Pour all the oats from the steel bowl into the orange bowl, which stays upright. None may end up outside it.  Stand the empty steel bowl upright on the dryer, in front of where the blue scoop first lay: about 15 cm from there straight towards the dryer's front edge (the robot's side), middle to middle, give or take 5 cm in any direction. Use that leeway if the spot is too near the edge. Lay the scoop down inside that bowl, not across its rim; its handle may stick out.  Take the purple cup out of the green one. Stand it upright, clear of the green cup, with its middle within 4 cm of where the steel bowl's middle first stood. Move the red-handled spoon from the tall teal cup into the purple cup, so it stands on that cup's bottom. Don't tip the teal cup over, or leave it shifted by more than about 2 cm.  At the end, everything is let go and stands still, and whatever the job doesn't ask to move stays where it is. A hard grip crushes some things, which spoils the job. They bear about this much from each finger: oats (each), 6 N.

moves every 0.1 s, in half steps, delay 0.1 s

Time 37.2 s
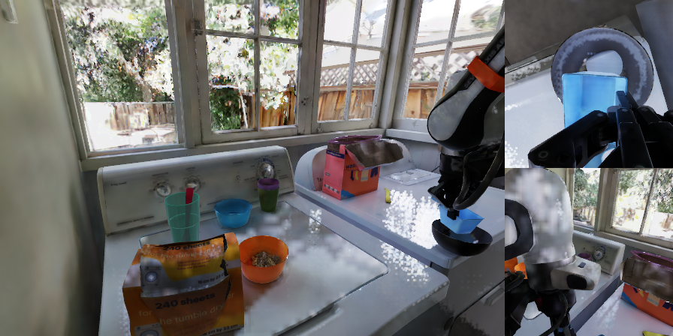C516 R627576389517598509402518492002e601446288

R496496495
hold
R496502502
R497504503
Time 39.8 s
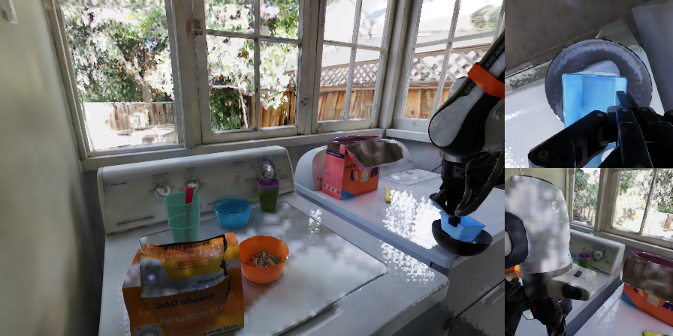C516 R626582387515599507402516493002e601446291

R502532499505498498498
R501518502507498497498
R501508502507498497514
R501504502507500497511
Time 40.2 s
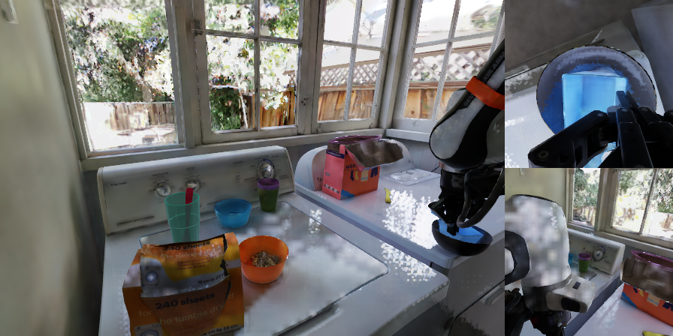C516 R626586387515599507402516492008e602447295

R502502499505500498509
R501504497505500498500
R501504497
R500502496
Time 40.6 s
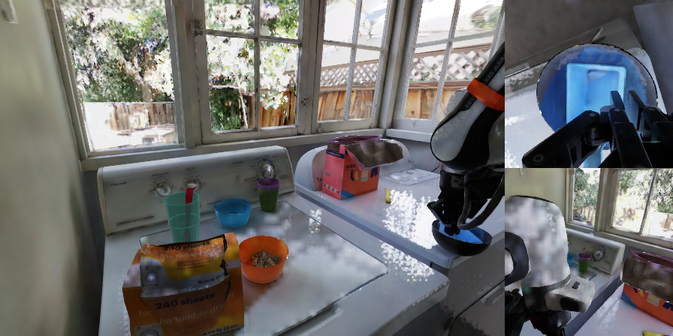C516 R627587387516598509402517493013e603447295

hold
hold
R502496499
R503496501
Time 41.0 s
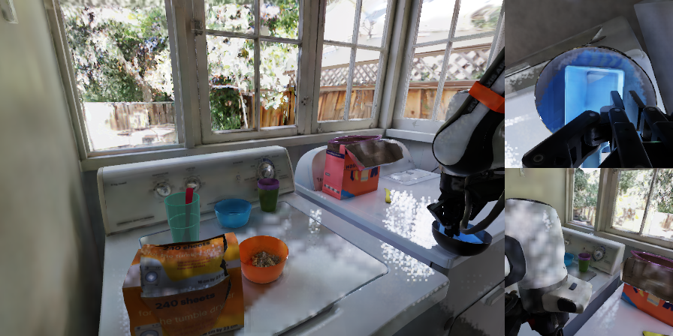C516 R626587387516598510402517493013e602447293

R503496501
R502496499
R497468497
R493440494
R472412497
R453394497496498502500
R426410512495496504540
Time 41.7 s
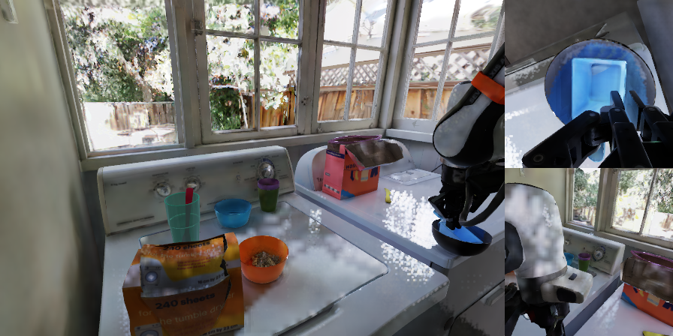C516 R624576388518598512402519494014e600446287

R410434525494494507540
R407462531491494509540
R403484538489496509540
R400494546489498509540
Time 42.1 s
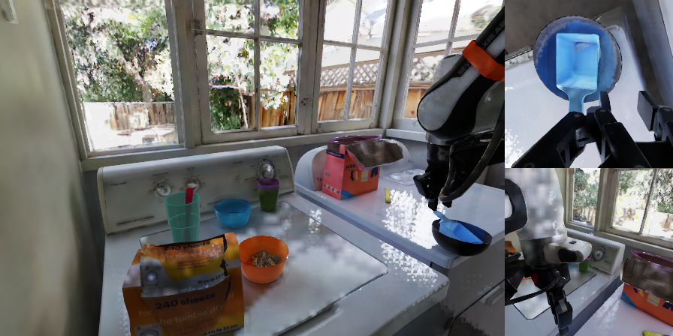C516 R615569392517598513402519491042e598446282

R397500549487498510540
R394504552487498510537
R393506555488498512528
R395506554488500512519
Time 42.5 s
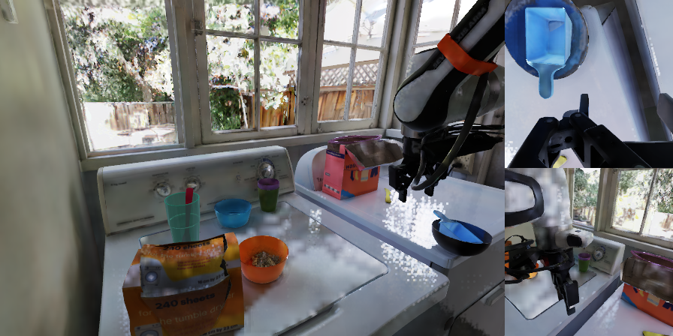C516 R603567399516598513402517489077e598446287

R392506553485500511511
R392506553485500511500
R392506551485500511500
R390506552485498511500
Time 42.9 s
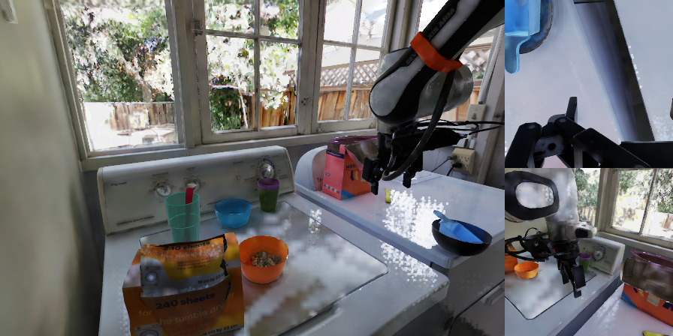C516 R589566407513599511402514487088e598447296

R390506552485498511500
R392506551485498511500
R390506552485500511500
R392506551484500509500
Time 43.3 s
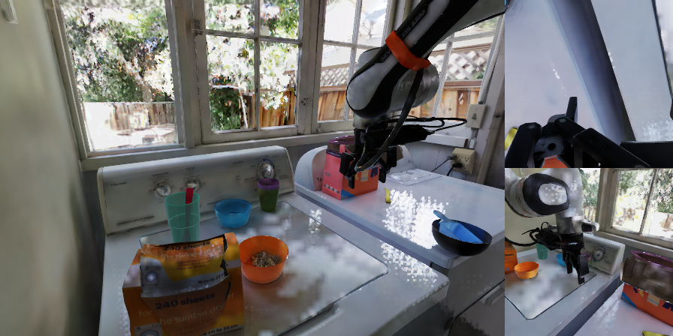C516 R576565415510599510402511486088e598449304

R391508550486498508500
R392508551486498508500
R393508551485498507500
R396508552485498507500
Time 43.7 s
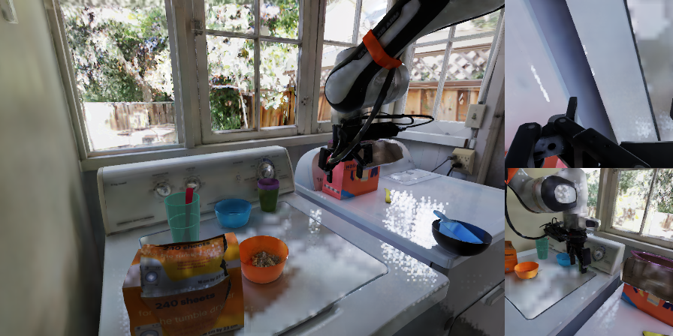C516 R564564421507599509401508485088e597451312

R397508553487496506500
R397508553486496504500
R399510553486496504500
R398510551486496504500
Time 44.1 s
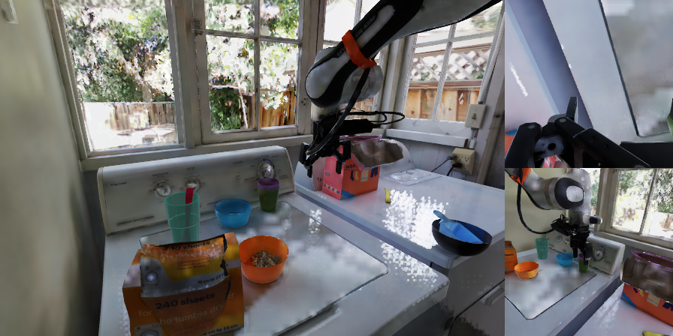C516 R552563428504600507402505483088e595455321

R396512552486496504500
R398512551486498504500
R398514551486498504500
R396516552486498504500
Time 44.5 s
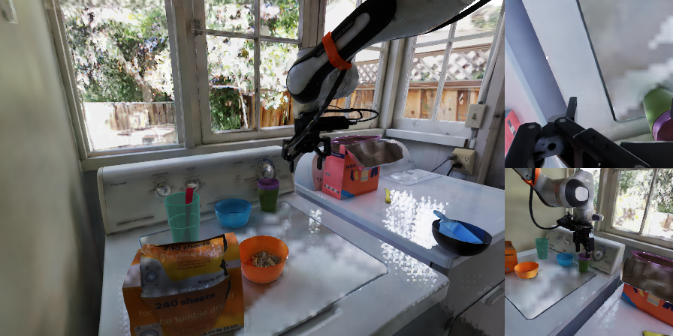C516 R539561436502600506402503482088e591461330

R398518551488496503500
R403524548487496501500
R413530542489498500500
R424532535489498500500
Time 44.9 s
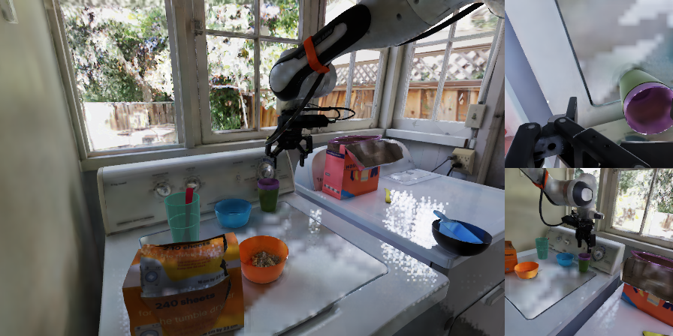C516 R526562443500600504402500481088e587469339

R436532529489498500500
R448530521488498499500
R460526514490498498500
R467526509490500498500
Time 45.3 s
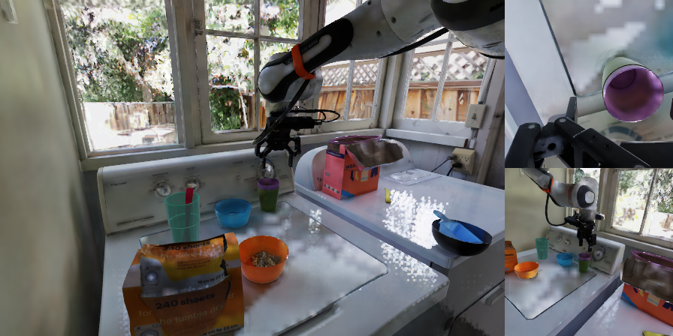C516 R520563447499600503402499480088e584474344

R469526505492500497500
R470526502492498497500
R471528500492498497500
R471528500492498497500
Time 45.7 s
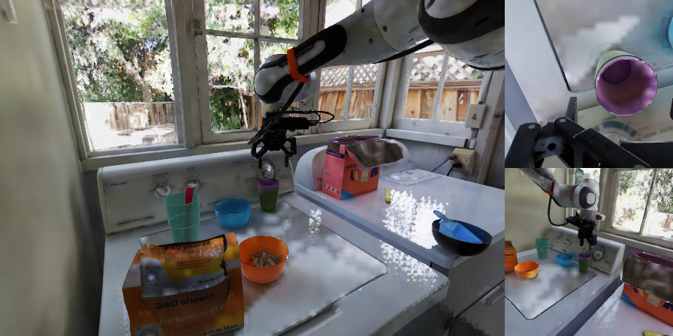C516 R517564449498600503402499481088e582478346

R473528499491498495500
R479526497491498495500
R481524493491498495500
R485522491492498497500
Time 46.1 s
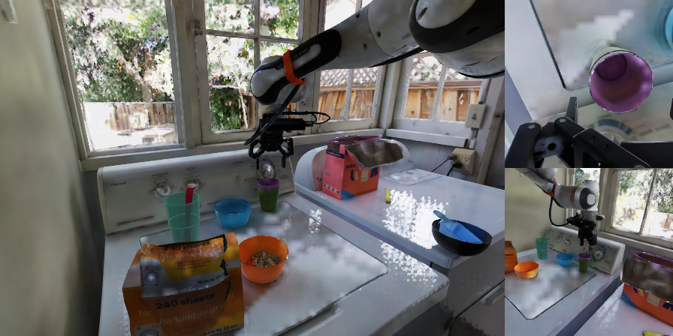C516 R515565450499600503402499480088e581480348

R489522490492500497500
R491520489492500497500
R490522487492498497500
R489520490492498497500
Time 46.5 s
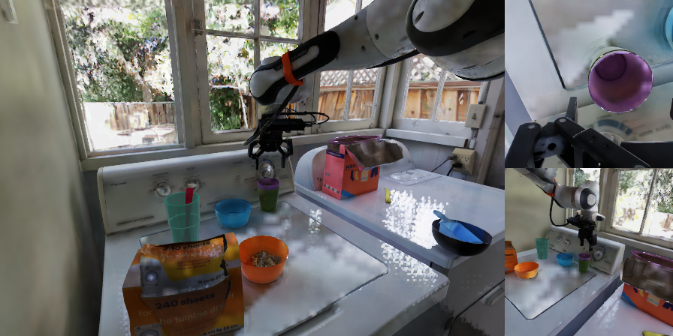C516 R515565450499600502402500481088e580481348

R490514492
R492506497
hold
R500496500
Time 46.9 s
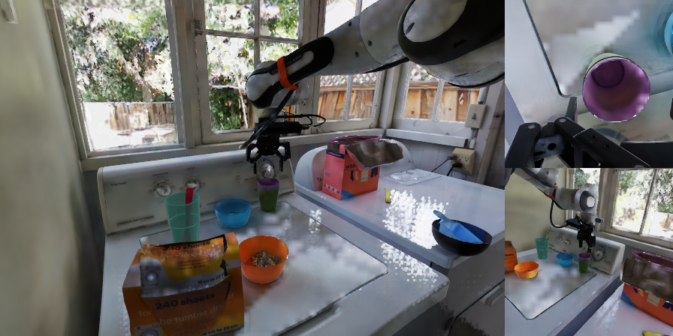C516 R514568449501600500402501480088e578483349

R502496499
R501498497
R500498496
R500500496
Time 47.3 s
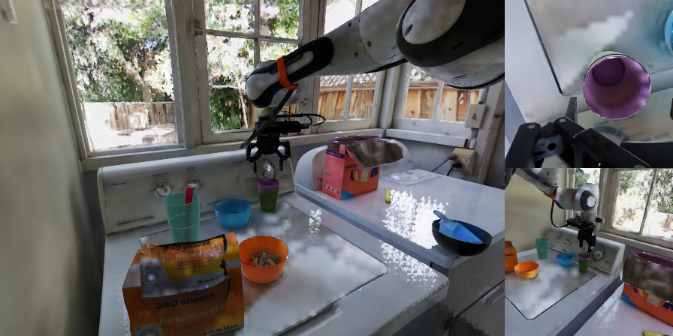C516 R514567449501600500402501480088e578484349

R500500496
R503500497
hold
R503500497
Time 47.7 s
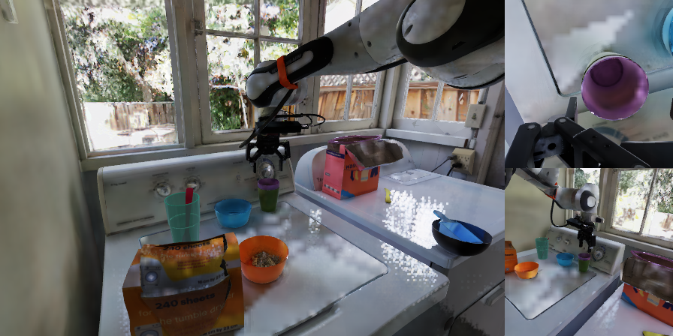C516 R514567449500600499402500480088e578484349

hold
hold
hold
hold
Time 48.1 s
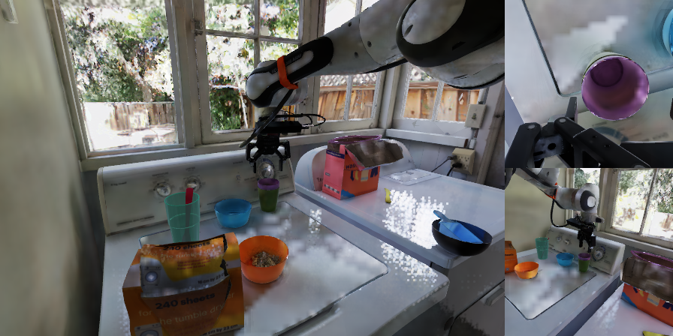C516 R514567449500600499402500480088e578484349

hold
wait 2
R499496498
R500496500
hold
